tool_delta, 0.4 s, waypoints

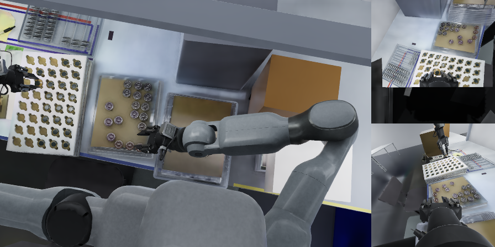R -168 1155 155, -69 72 7, 24 14 96, 43. L -536 1154 364, 29 95 15, 16 11 -98, 31. Camera 1320, 0 98 18, 100 0 0

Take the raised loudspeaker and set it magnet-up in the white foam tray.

R455495551492493484501 L448473545487468507469
